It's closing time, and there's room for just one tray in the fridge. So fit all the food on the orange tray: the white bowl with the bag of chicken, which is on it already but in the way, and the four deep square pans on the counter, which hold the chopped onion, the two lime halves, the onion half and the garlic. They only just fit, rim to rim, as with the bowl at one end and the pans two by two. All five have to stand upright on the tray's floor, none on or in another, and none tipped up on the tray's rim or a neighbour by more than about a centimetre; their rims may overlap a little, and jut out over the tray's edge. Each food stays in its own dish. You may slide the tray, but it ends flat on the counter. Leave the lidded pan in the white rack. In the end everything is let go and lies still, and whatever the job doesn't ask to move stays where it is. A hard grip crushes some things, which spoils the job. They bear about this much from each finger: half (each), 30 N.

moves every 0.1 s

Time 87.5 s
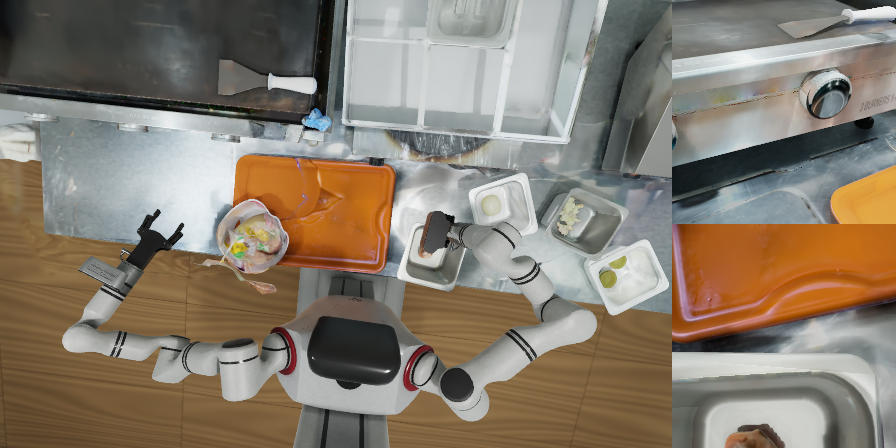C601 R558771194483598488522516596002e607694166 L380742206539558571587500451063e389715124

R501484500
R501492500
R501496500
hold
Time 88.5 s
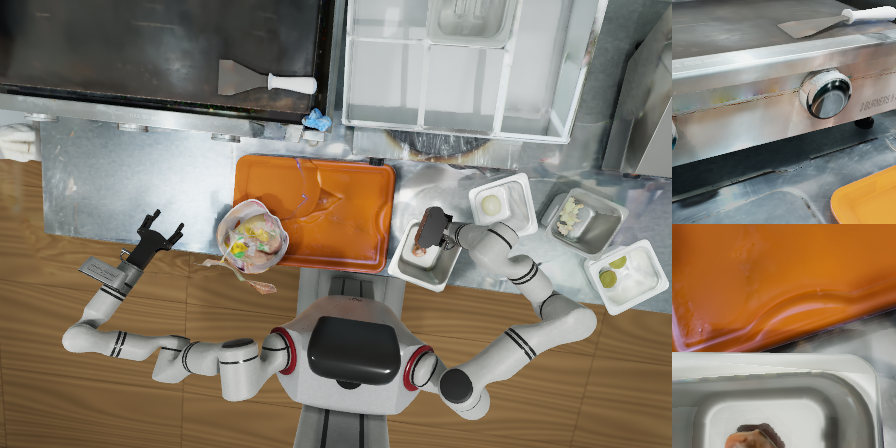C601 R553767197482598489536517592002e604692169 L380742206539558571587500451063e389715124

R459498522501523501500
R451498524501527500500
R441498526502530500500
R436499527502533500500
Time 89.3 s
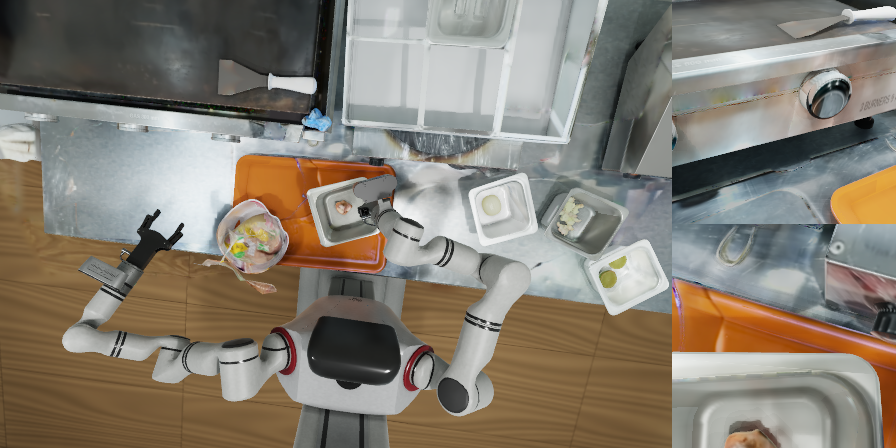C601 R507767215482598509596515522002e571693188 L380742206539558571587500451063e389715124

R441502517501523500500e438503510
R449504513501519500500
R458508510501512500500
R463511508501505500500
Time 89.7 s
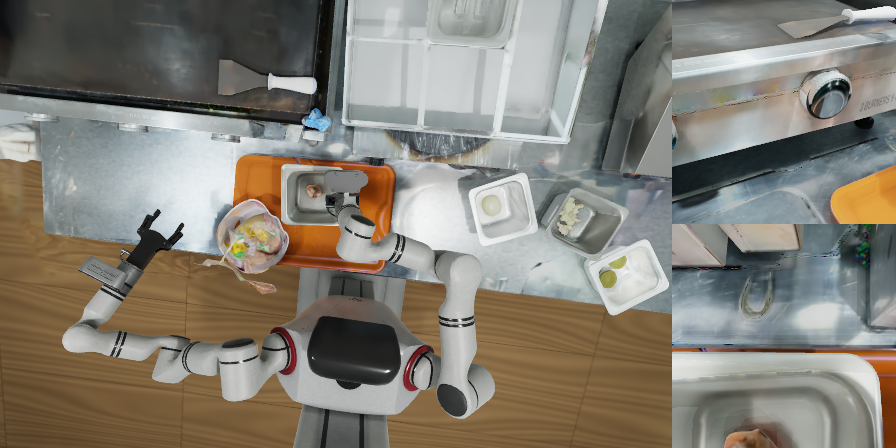C601 R488769219485598513599515498002e550693190 L380742206539558571587500451063e389715124

R473512504
R479510504
R489505503
R496501502
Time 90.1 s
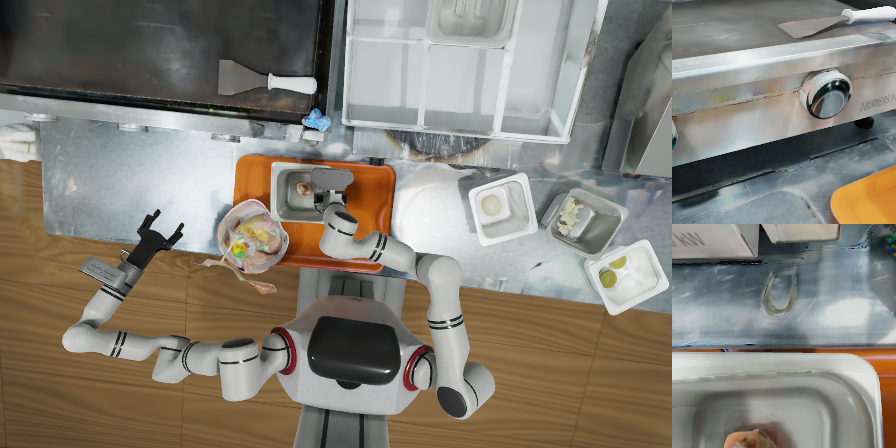C601 R482772220486598513599515497002e542693188 L380742206539558571587500451063e389715124

R499500502
R499500502
R499500502
R499500502
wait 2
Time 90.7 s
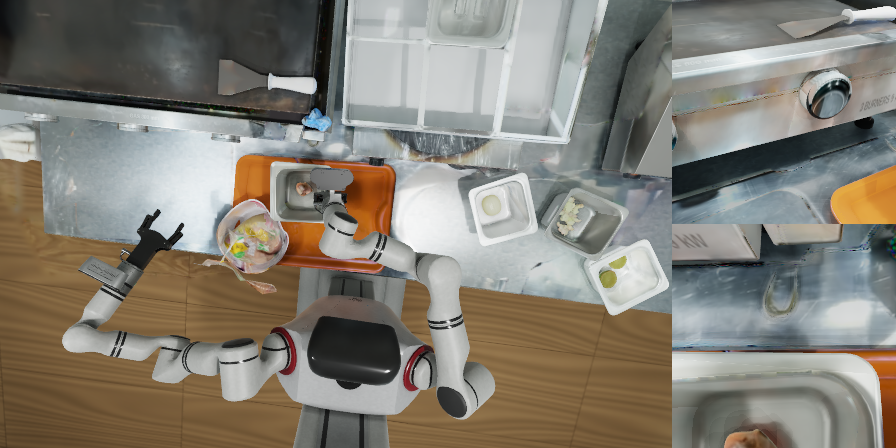C601 R482772220486598514599515497002e542693188 L380742206539558571587500451063e389715124

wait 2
R499502501
R498505502500500499500
R498505502
R498505502500500498500
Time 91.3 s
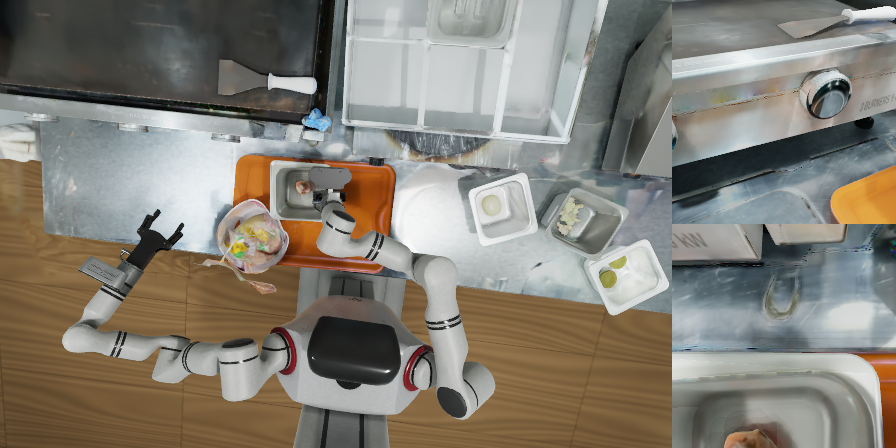C601 R481774221487598514599514497002e540694188 L380742206539558571587500451063e389715124

R498505502
R497505501500500498500
R498506500e493497499
R498506500
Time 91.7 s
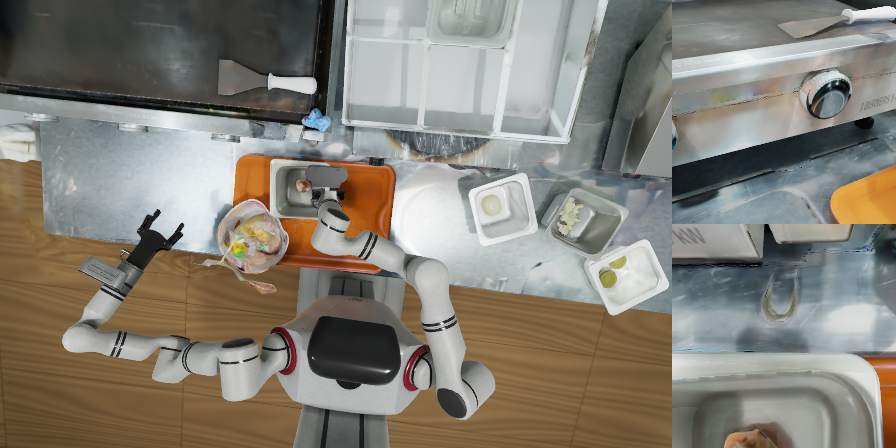C601 R481776222489598514599511497002e536693187 L380742206539558571587500451063e389715124

R499504499
R499503500
R500504499
R500503500499500500540
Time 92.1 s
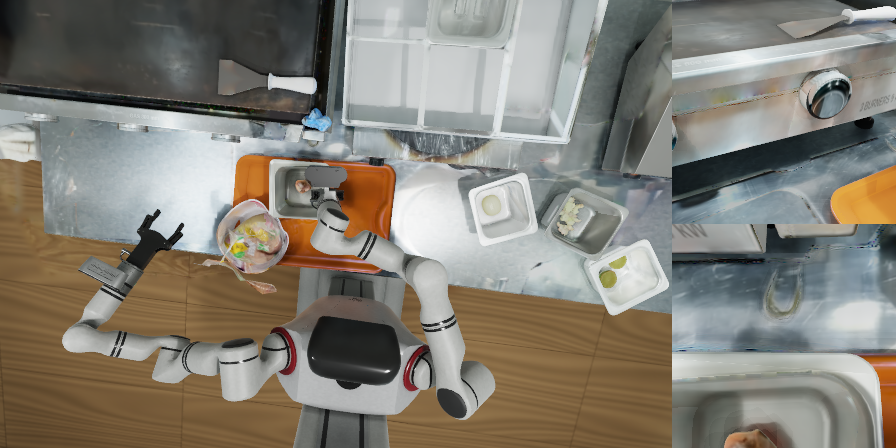C601 R480777222489598514599511497006e536693186 L380742206539558571587500451063e389715124

R501502500499500500540
R500500499500501500536
R500501497500500500516
R502501499500500500505
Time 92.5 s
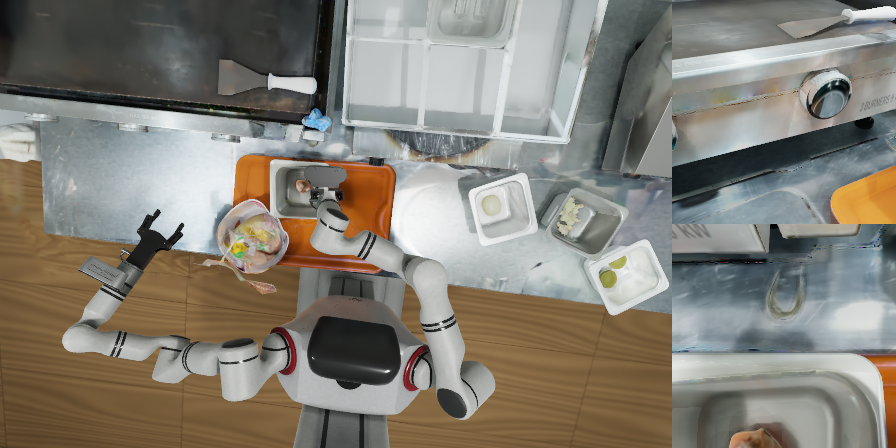C601 R480777221488598514599512497046e536693186 L380742206539558571587500451063e389715124

R503501500
R502500500
hold
hold
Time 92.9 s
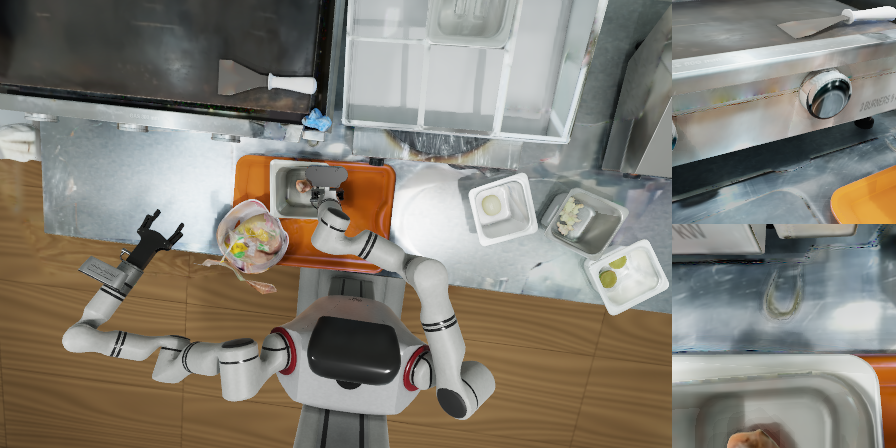C601 R480777222488598514599512497046e537693187 L380742206539558571587500451063e389715124

hold
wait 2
R502491499
R503482497
R504468496
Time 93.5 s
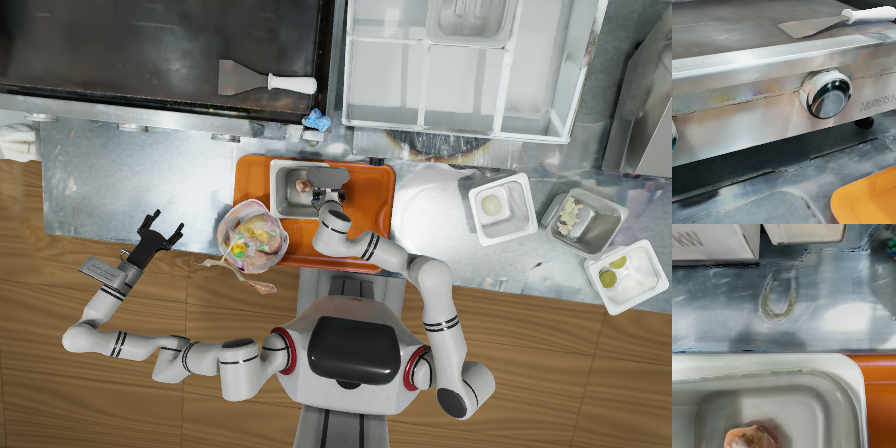C601 R482773221489598514599512496046e538691187 L380742206539558571587500451063e389715124

R505457494
R511460494499493500500
R516468494499487500500
R526482493497478500500
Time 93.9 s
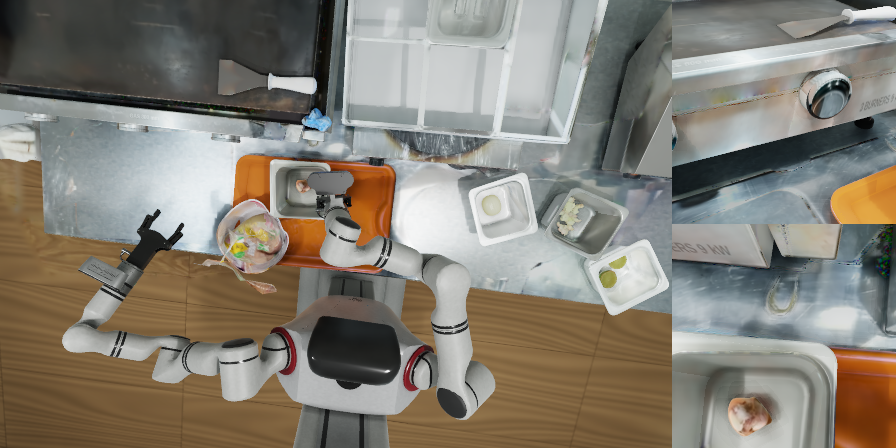C601 R487759218487599511599511512046e545685190 L380742206539558571587500451063e389715124

R532493493496470501500
R539498492496467500500
R540498490496465500500
R540498490495464499500
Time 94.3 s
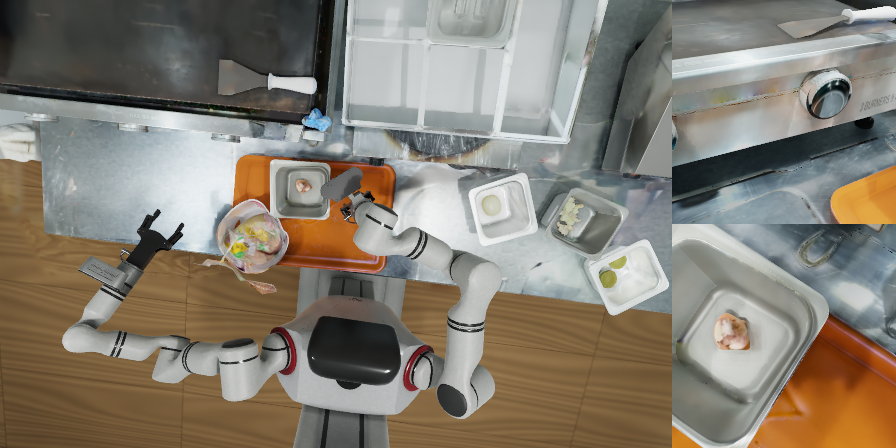C601 R502758215486599499579512560046e558685191 L380742206539558571587500451063e389715124

R540499490495463498500
R540499490496463498500
R541500489497463498500
R541500490497464497500
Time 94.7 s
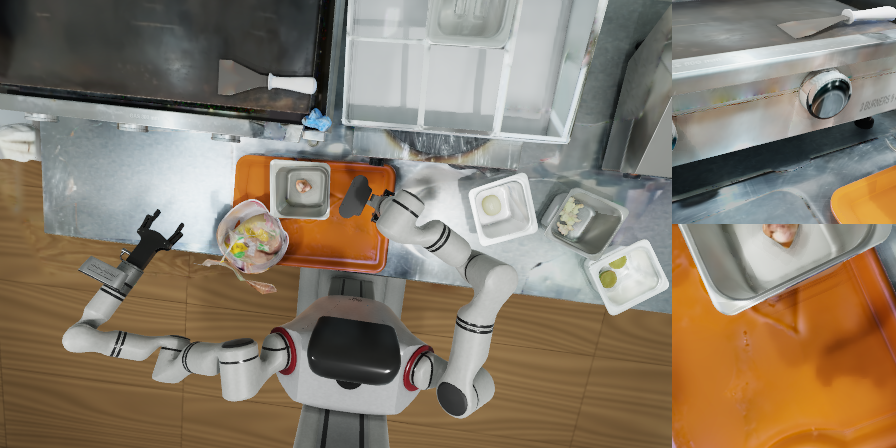C601 R519758212494599488535513593046e565684190 L380742206539558571587500451063e389715124

R540500490497463496500
R540500490498463496500
R541501490499463496500
R542502491500463496500
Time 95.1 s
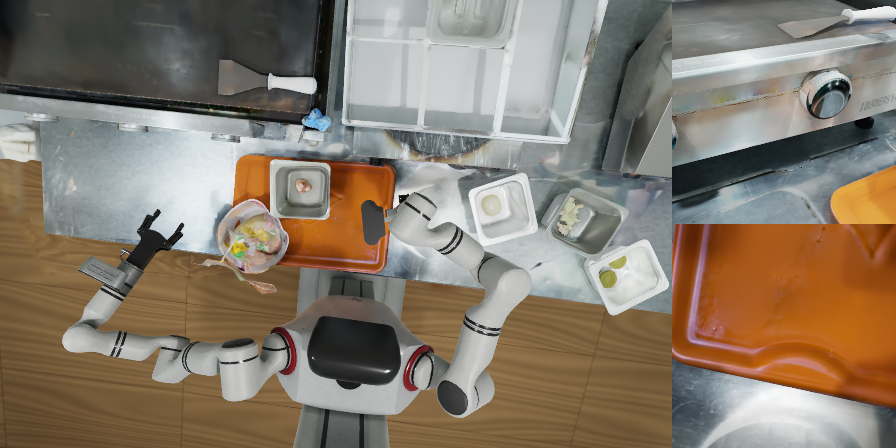C601 R535758208507599486480515597046e571684189 L380742206539558571587500451063e389715124

R541502492500462496500
R542502492501462496500
R542502492501463496500
R542502492502463496500
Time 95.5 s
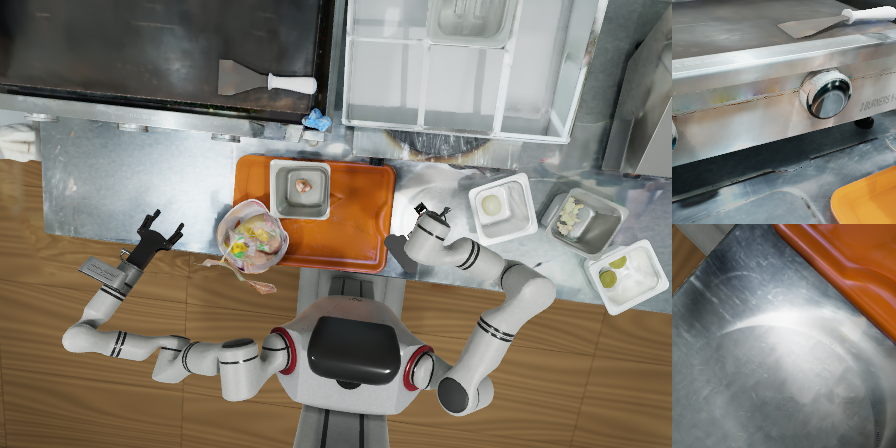C601 R552759205518598495431517570046e583683185 L380742206539558571587500451063e389715124

R541503492503463497500
R541504492503463498500
R542504493504463498500
R542504493504463498500
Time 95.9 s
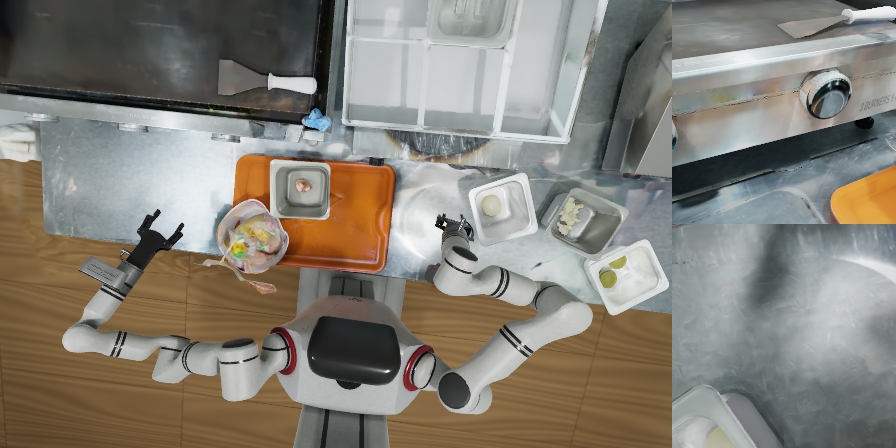C601 R569761202520597511404517521046e600682173 L380742206539558571587500451063e389715124

R542504492504464498500
R536504493504469499500
R532504493504475500500
R522503495503483501500
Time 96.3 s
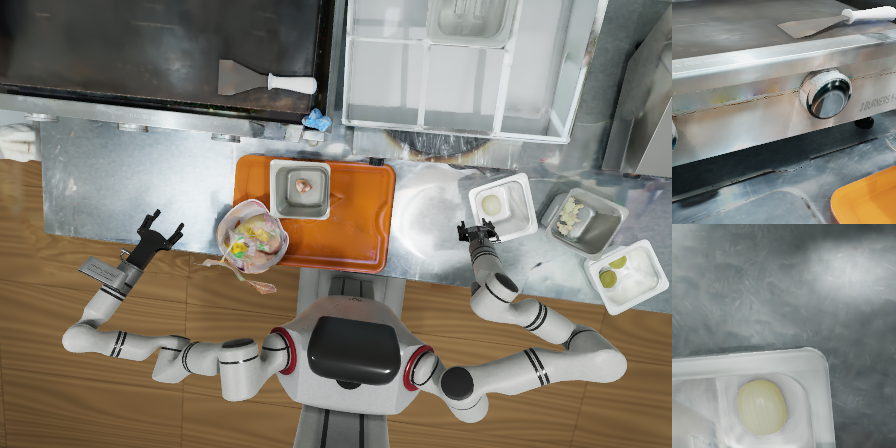C601 R582762200513596523404518478046e615679154 L380742206539558571587500451063e389715124

R516502496501490500500
R506500499501495500500
hold
hold
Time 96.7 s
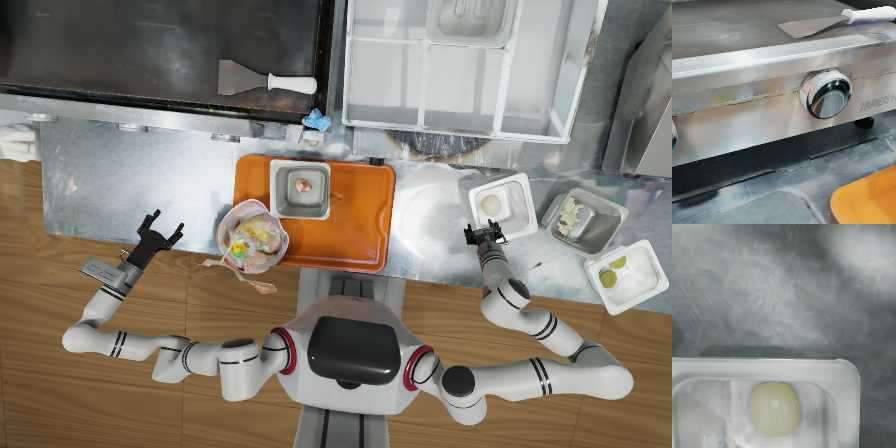C601 R585763199512596525406519472046e618677147 L380742206539558571587500451063e389715124

R499500502
R499500502
hold
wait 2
R500506502
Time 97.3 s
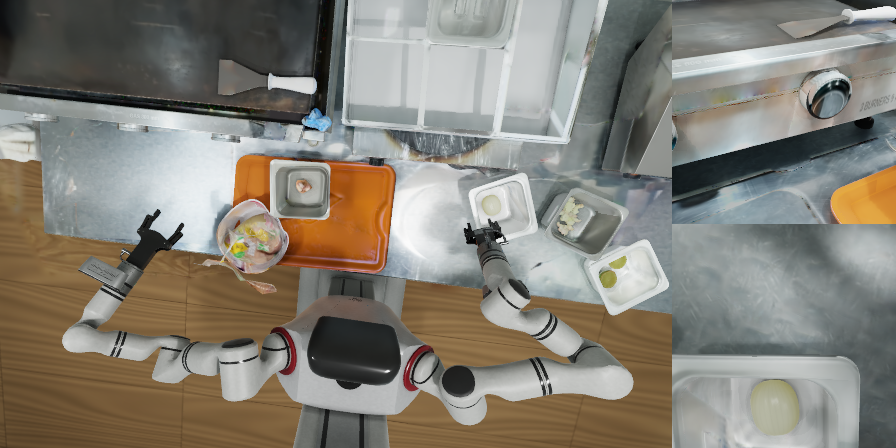C601 R585763200512596526406519472046e618678147 L380742206539558571587500451063e389715124

R501512503500501501500
R502521504
R503527506
R503526506
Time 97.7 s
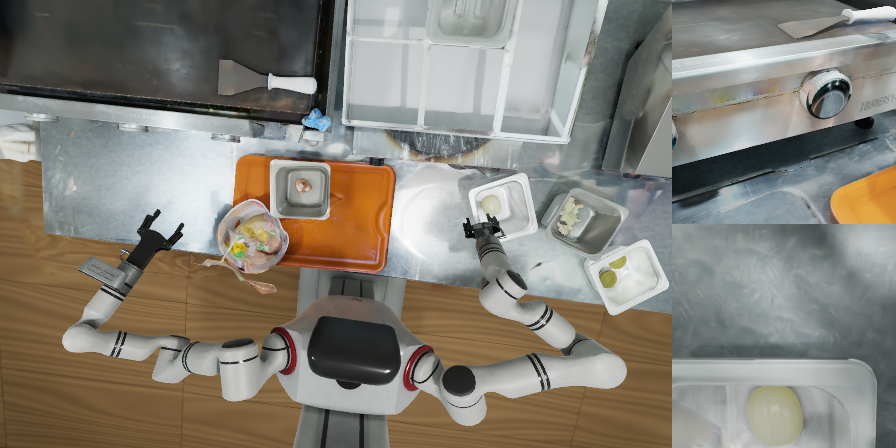C601 R586771202511596525405518473046e618683148 L380742206539558571587500451063e389715124

R503523506
R503518504
R503514503
R502507502499500500460
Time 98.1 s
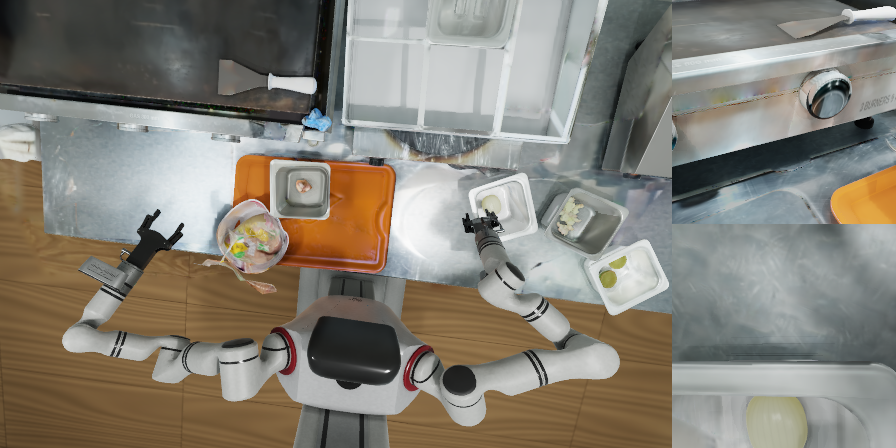C601 R587777204511596525405518473040e617688148 L380742206539558571587500451063e389715124

R500502500499500500460
R499500500500500500467
R499500499500500500487
hold
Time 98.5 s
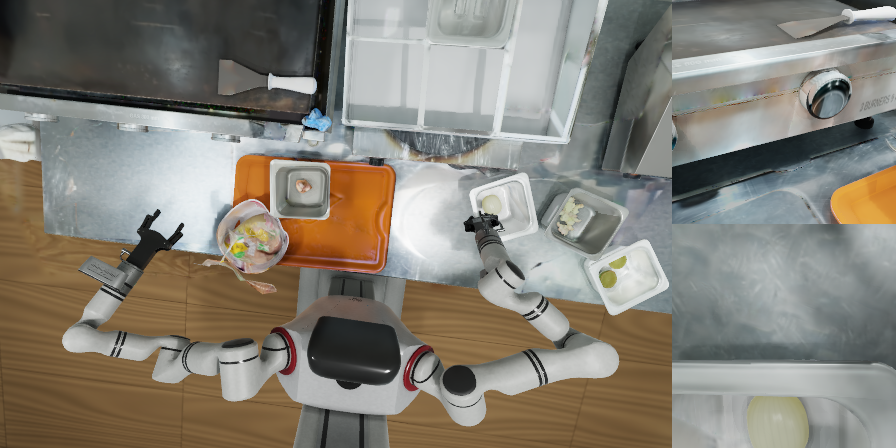C601 R588778205511596525405518473004e617688149 L380742206539558571587500451063e389715124

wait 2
R499495499
R500488499
R501479501
R504472504
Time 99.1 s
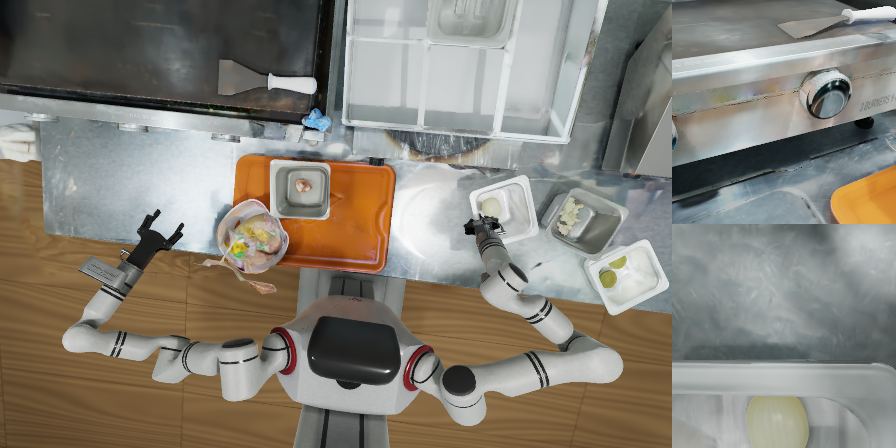C601 R587773203510597524405517473004e617685148 L380742206539558571587500451063e389715124

R503475504
R503481503e500493500
R502490502e500499500
R502496502
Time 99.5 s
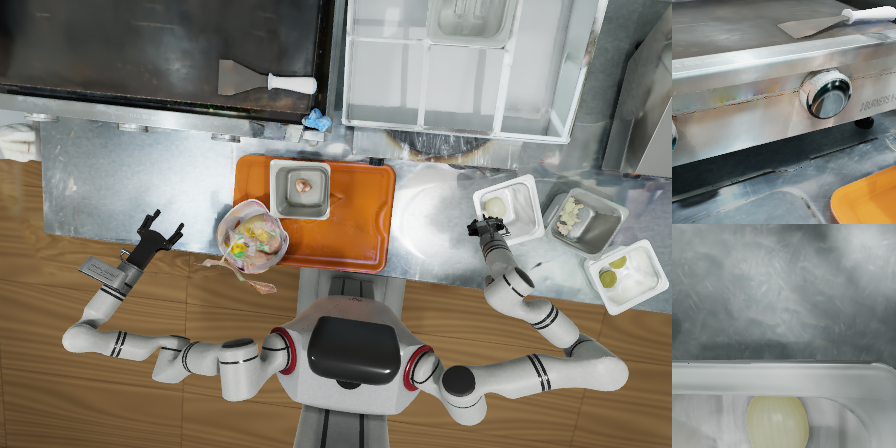C601 R587767204511596525405517473004e617681148 L380742206539558571587500451063e389715124

R502499500
R502499501
R502499502
R502499502
R502499502
R501499501
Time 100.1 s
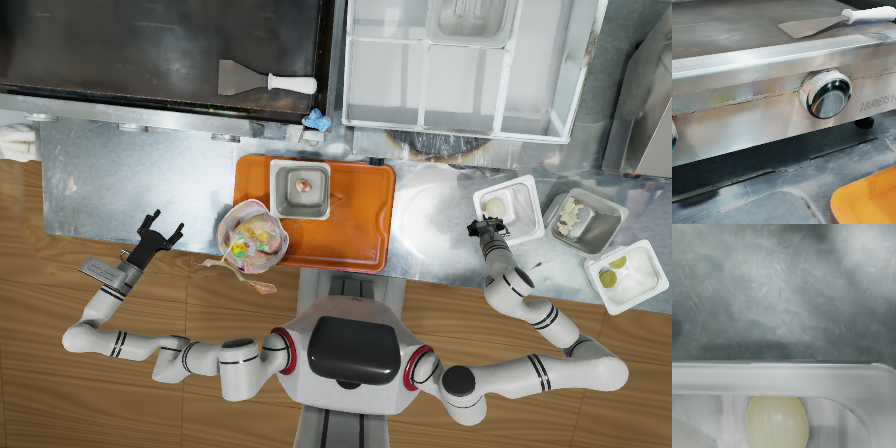C601 R587767204511596525405518473004e618681148 L380742206539558571587500451063e389715124

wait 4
R501500497500496500498
R501500493500491500498
R499500486500484500498
R498500482500477500498
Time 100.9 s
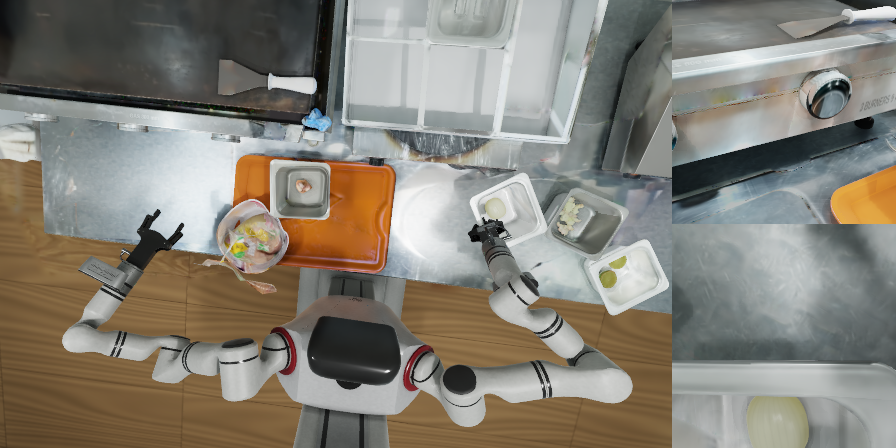C601 R587766201507596527413519455004e619679142 L380742206539558571587500451063e389715124

R495500479500470500498
R492499478499466501498
R485499481499465501498
R481499484500465501498
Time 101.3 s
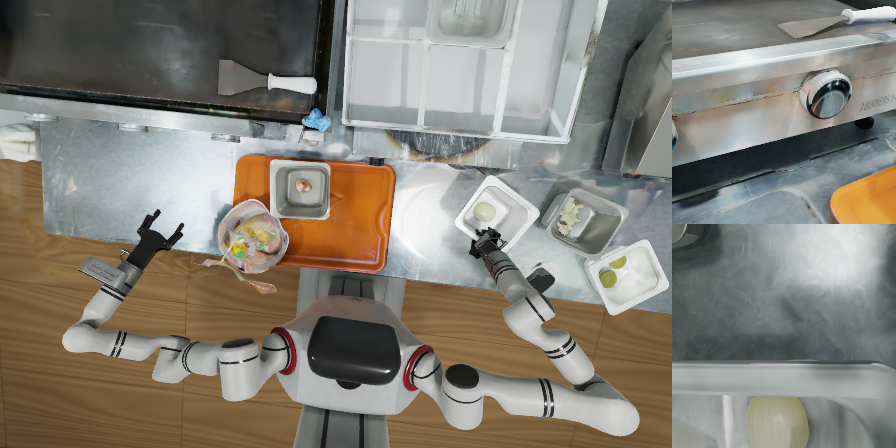C601 R583766193494596526448519417004e620673131 L380742206539558571587500451063e389715124

R472499488500464502498
R468500489499464502498e502511504
R460499492499463502498e502518516
R454499493500463502498
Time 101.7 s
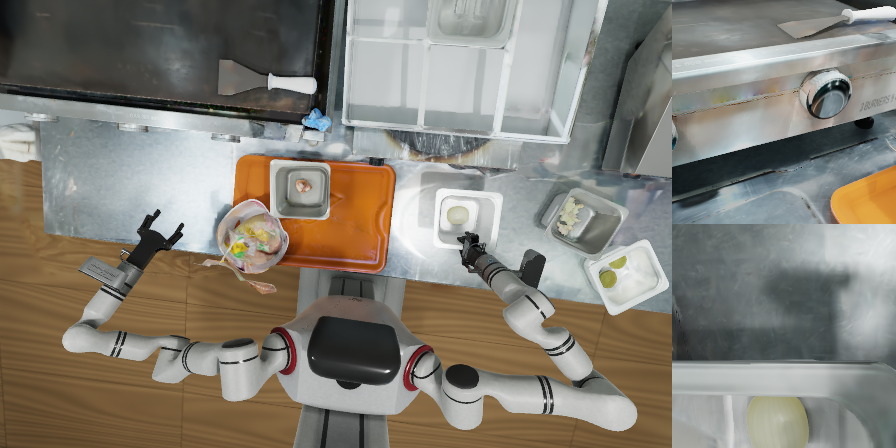C601 R571766187481597518499518402004e620677134 L380742206539558571587500451063e389715124

R446499493500462502498
R442499492500461502498
R434498491500460502498
R431498490500461501498
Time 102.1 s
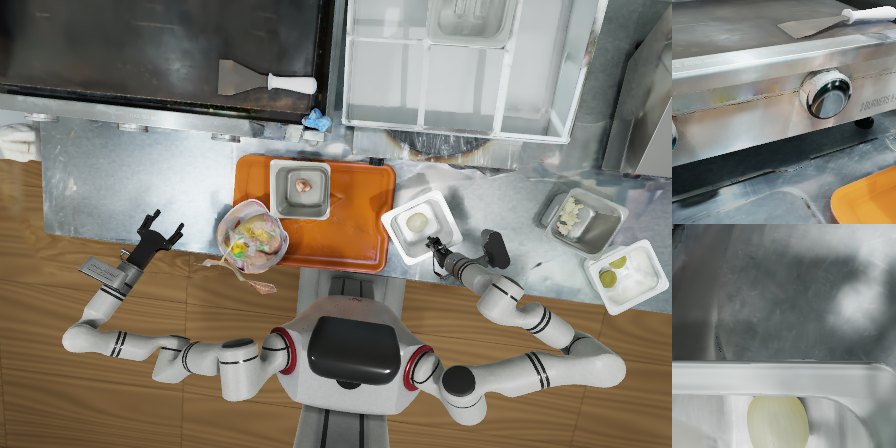C601 R549766183474597505550517415004e615684152 L380742206539558571587500451063e389715124

R428498488500461501498
R427498488500463501498e449523570
R427499488500465501498e438520565
R426500487499465501498
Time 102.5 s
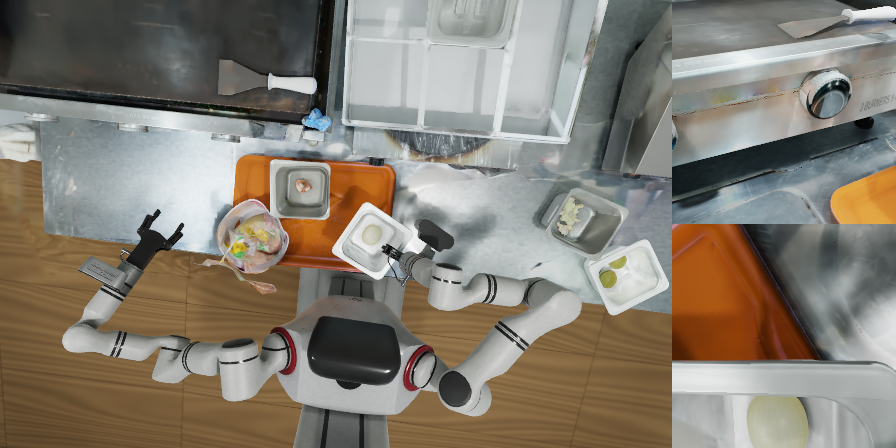C601 R522766178476597492585517450004e594691178 L380742206539558571587500451063e389715124

R429500489499468501498
R431500491499471501498
R441502495499477500498
R448503498499481500498
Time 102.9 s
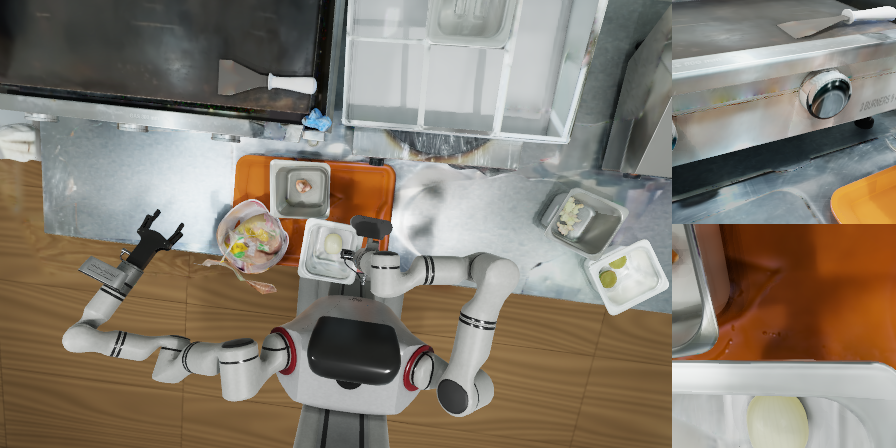C601 R497767177480597484597518484004e566692189 L380742206539558571587500451063e389715124

R458508500499488500498
R463511499498493500498e460509501
R473511499499497500498
R479510498
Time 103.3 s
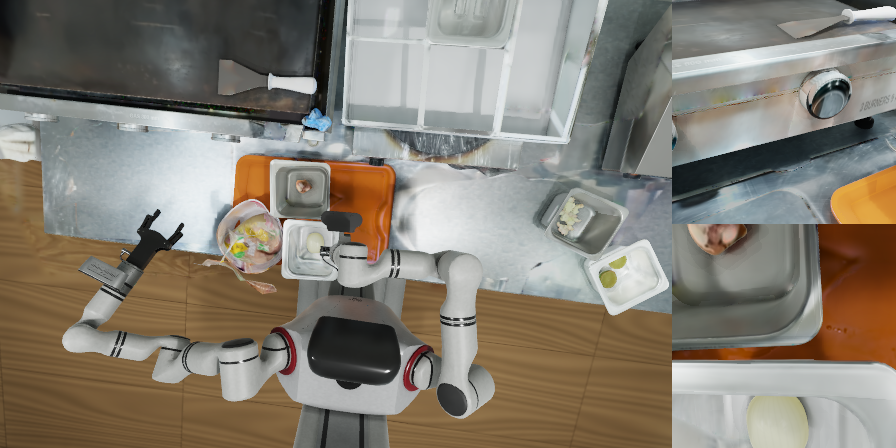C601 R484771178482597482598517492004e552694190 L380742206539558571587500451063e389715124

R488505497
R494501497
R498500497
R498500497
R498500497
R498500498
R498500498
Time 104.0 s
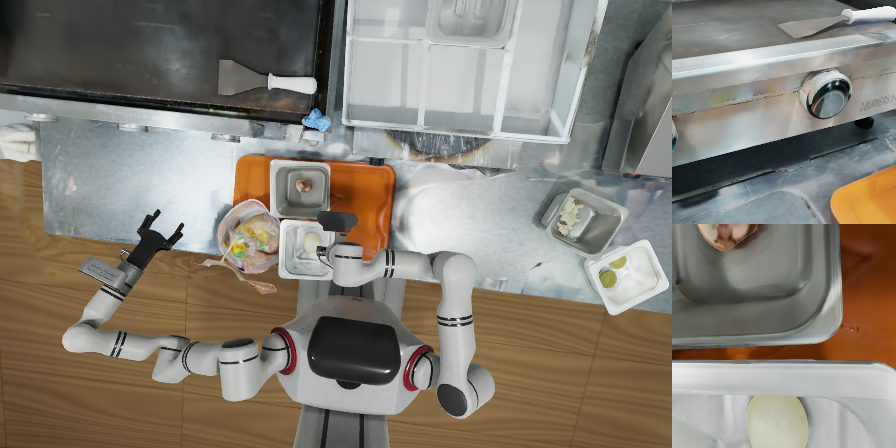C601 R483771178482597482598517493004e550694189 L380742206539558571587500451063e389715124

R499500498
hold
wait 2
R498502501
R497505501
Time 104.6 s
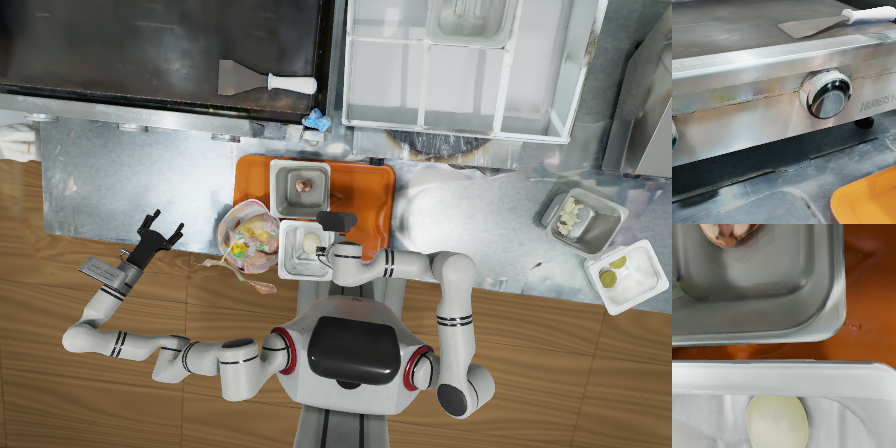C601 R482772178481596481598517492004e550695189 L380742206539558571587500451063e389715124

R497505502499500501498
R497505502
R497506502
R496506501500501500498
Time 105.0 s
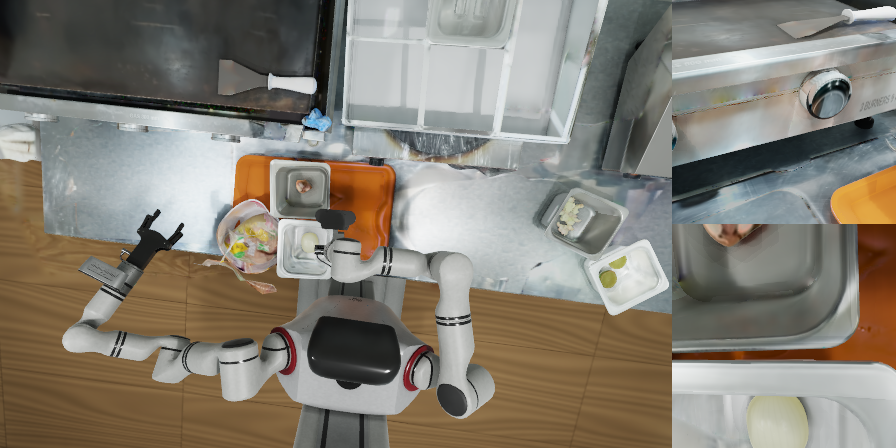C601 R481774178481596480598518492004e549696189 L380742206539558571587500451063e389715124

R498507502
R499507501
R500505501
R500504500
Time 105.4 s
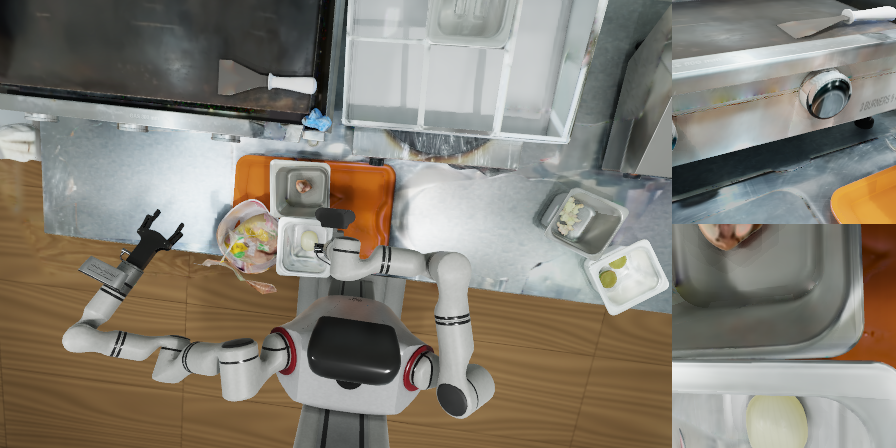C601 R480776179481596480598518491004e548697189 L380742206539558571587500451063e389715124

R499505500
R500500500
R500500500
hold
hold
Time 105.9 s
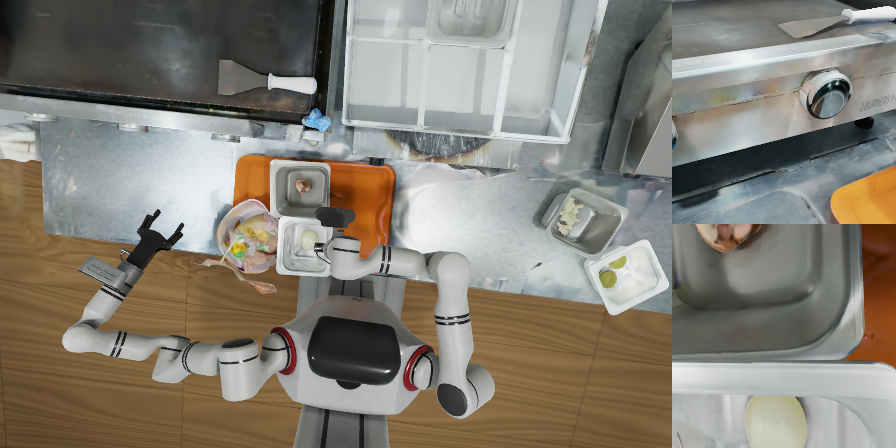C601 R480777179481596481598518491004e548697189 L380742206539558571587500451063e389715124

R500500500500500500540
R500500500500500500540
R500500500500500500535
R501500500500500500515
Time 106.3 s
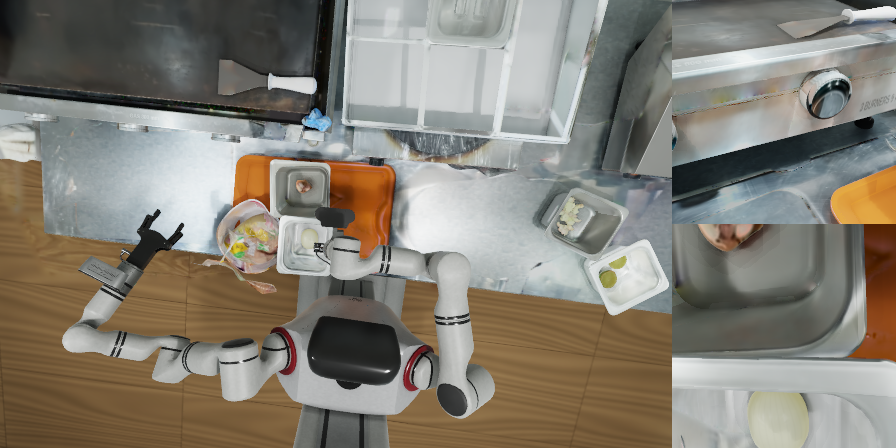C601 R480776179480596480598518491044e548697189 L380742206539558571587500451063e389715124

hold
hold
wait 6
R503491502
R505482504
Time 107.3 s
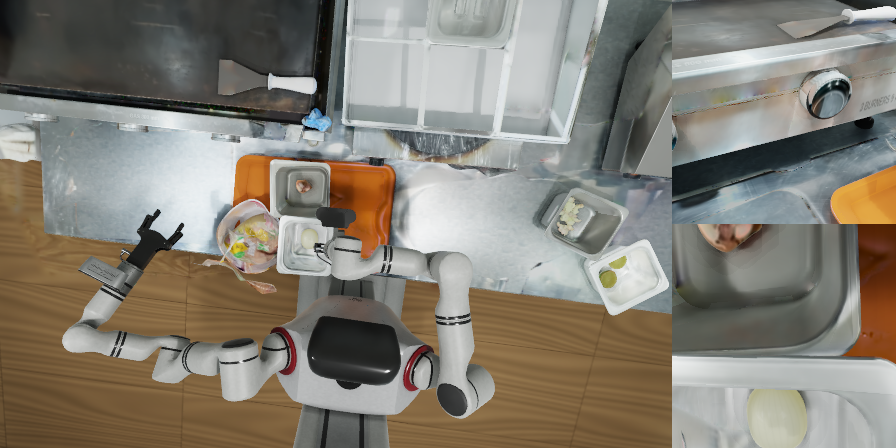C601 R481774179480596480598519491046e550696189 L380742206539558571587500451063e389715124

R509467506
R511457507
R519463509501506499500
R525474508501513498500
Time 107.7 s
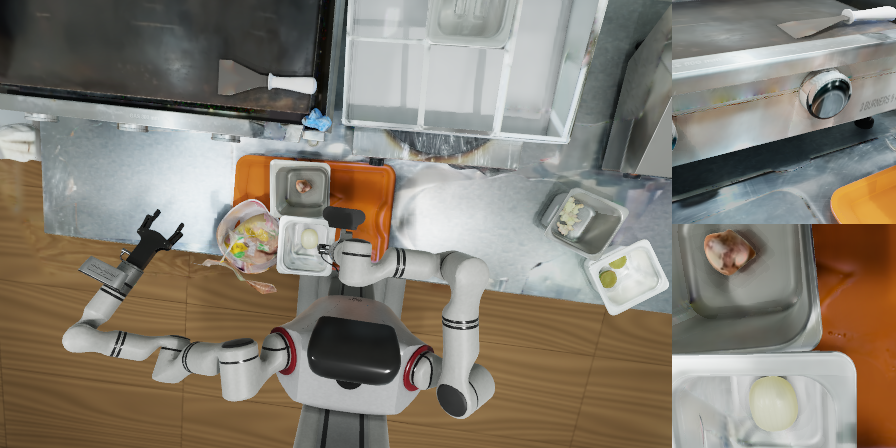C601 R486760182479596482597518485046e556689190 L380742206539558571587500451063e389715124

R539487507501522498500
R547494508502529499500
R558498510502535499500
R561498512501539499500
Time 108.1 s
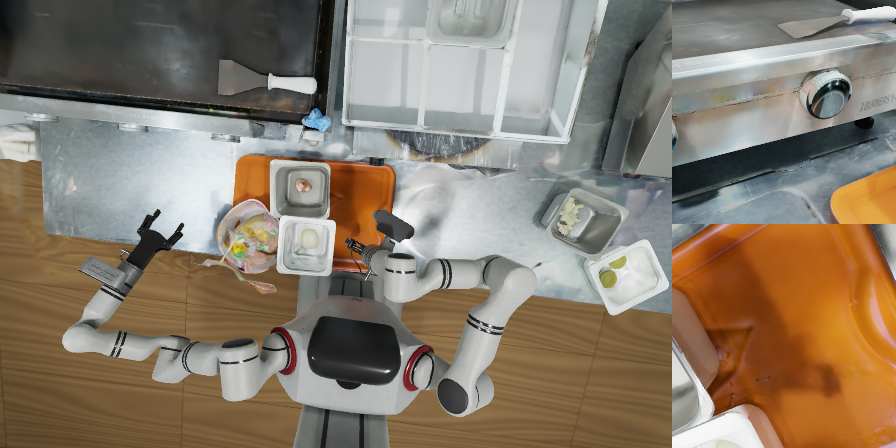C601 R506757185476597493582516445046e577687187 L380742206539558571587500451063e389715124

R565499512501540498500e560504472
R565499511501540498500e555503467
R567501509500540497500
R567501509500541497500
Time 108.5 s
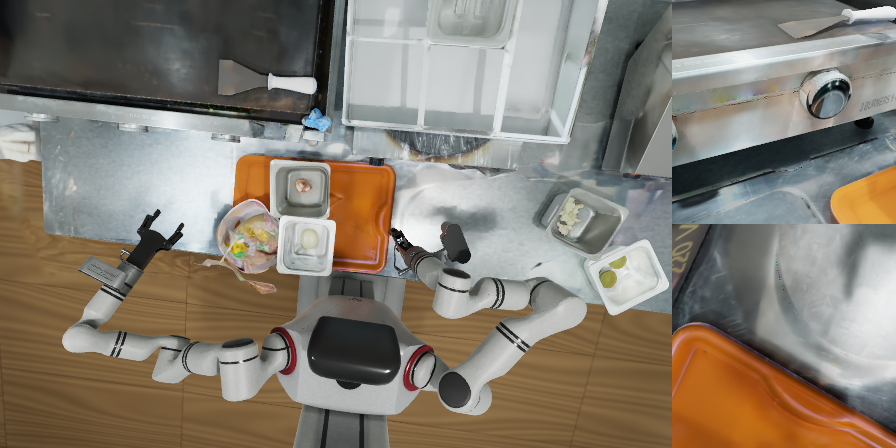C601 R531757190479597507538515408046e599687174 L380742206539558571587500451063e389715124

R566501509500540497500
R566501509499540498500
R566501509499541498500
R566501508499541498500
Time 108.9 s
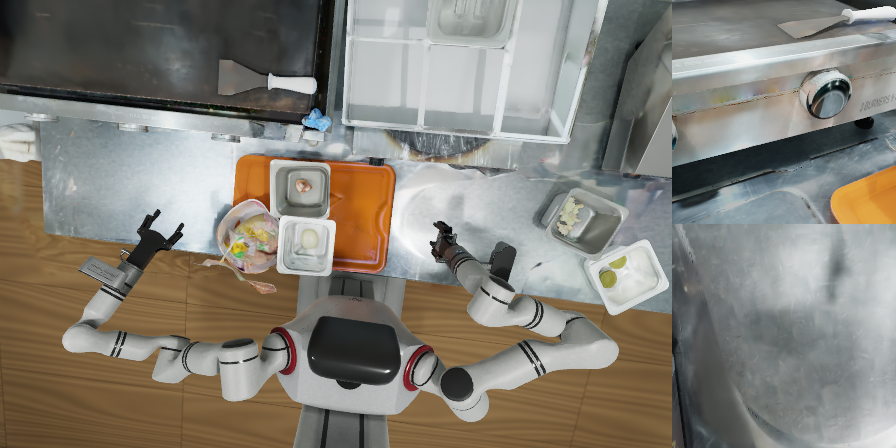C601 R557757194489598516481513403046e613684158 L380742206539558571587500451063e389715124

R565502507499540498500e517498463
R566502507498541499500e512500468
R566504505497541499500
R566503506498541499500
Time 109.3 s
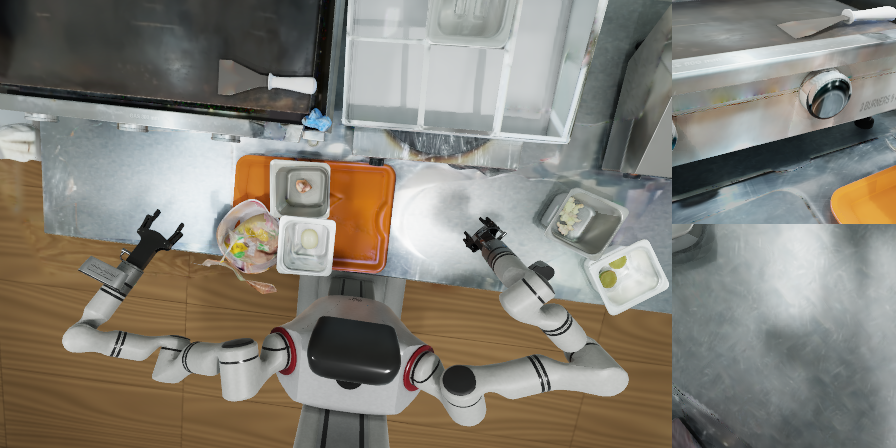C601 R584758199500599517430512430046e618682146 L380742206539558571587500451063e389715124

R564503506498540500500
R564503507498540500500
R563503507498540500500
R563504506498540501500
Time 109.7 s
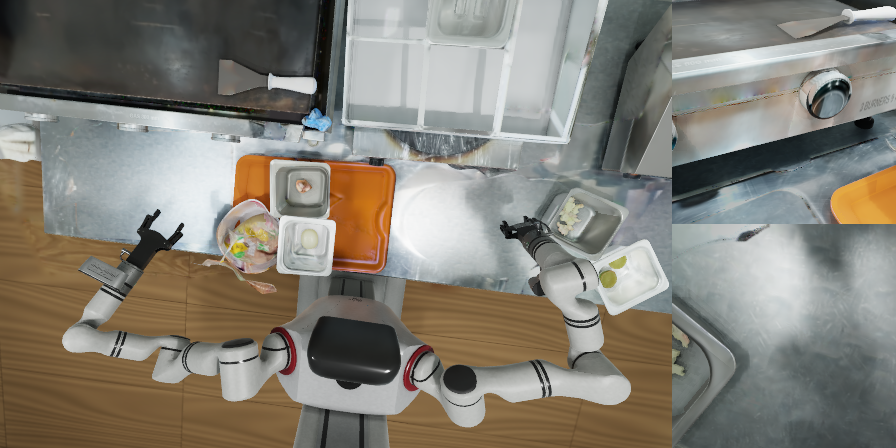C601 R610759203508599511402510481046e619682143 L380742206539558571587500451063e389715124

R561504506499539501500
R558505507499538501500
R547504507499531501500
R538503507499526501500
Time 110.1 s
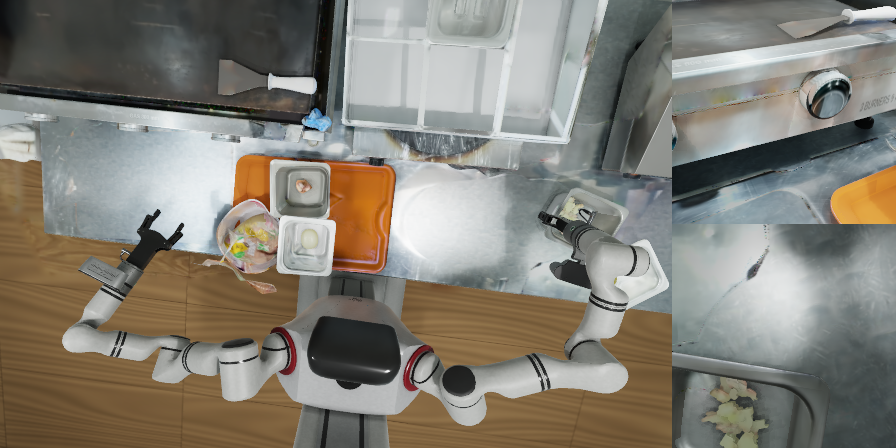C601 R633761205511599505405509531046e617682149 L380742206539558571587500451063e389715124

R524503506500518501500
R515502505500511501500
R505501504500504501500
R501500503
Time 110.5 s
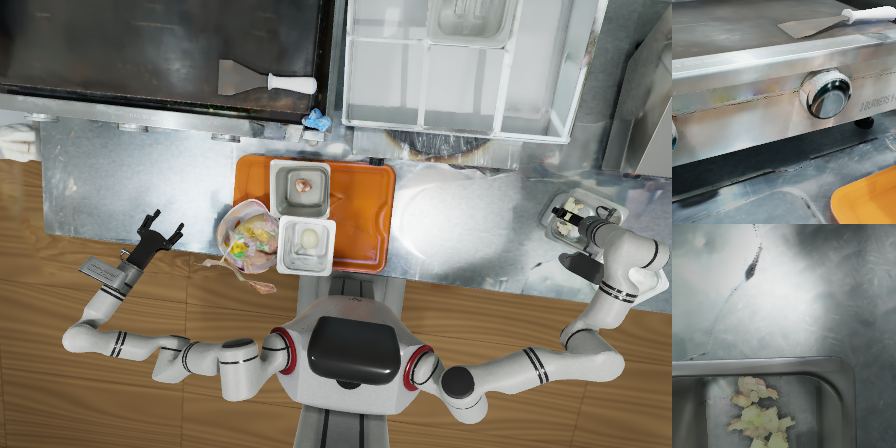C601 R639761207511599503411509544046e615683154 L380742206539558571587500451063e389715124

R498501502
hold
hold
R499507502500501500500
R500514503
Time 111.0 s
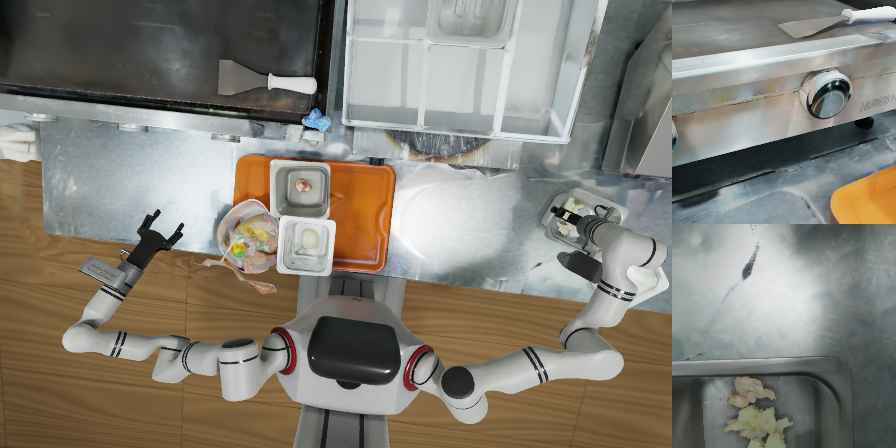C601 R639763207511599503411508544046e615684154 L380742206539558571587500451063e389715124

R502523503
R503529502500501501500
R503530499
R503527499
